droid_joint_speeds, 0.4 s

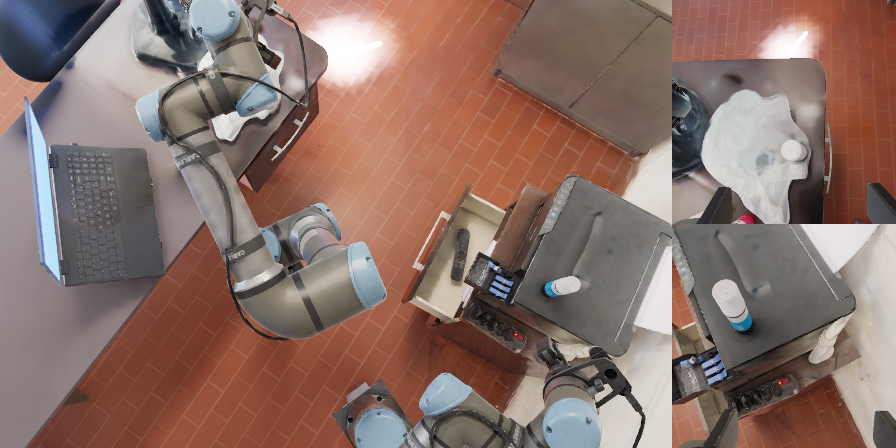R joints -73 -55 -111 -77 82 16, 381 -325 1054, 48 -2 -88, -2 -100 1, 88. L joints -9 -62 -96 -92 79 56, 239 575 1110, 27 29 -92, 41 -90 -16, 87. Camera 32 -33 2105, 13 19 -97, 82 -57 0

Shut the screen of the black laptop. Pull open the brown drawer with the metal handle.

[0.00, 0.00, 0.00, 0.00, 0.00, 0.00, 0.00, 0.97, -0.22, 0.37, -0.20, 0.22, 0.36, 0.00]
